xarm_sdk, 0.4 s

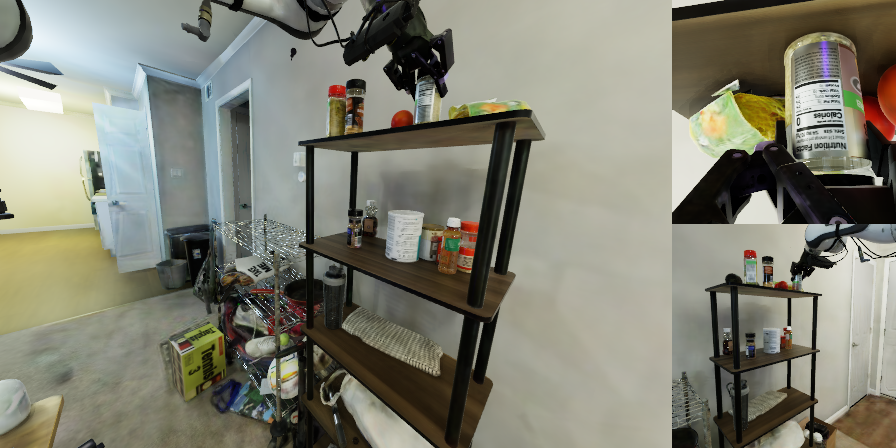R 789 -132 417, 72 -12 -68, 17 99 0, 55. Camera 289 -383 247, 67 71 -22, 73 -68 2
arm.set_servo_cartesian([789.3, -131.9, 417.4, -179.9, 46.9, 170.5])
arm.set_gripper_position(534)

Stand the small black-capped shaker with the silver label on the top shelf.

arm.set_servo_cartesian([783.4, -130.9, 419.9, -180.0, 45.9, 170.4])
arm.set_gripper_position(846)
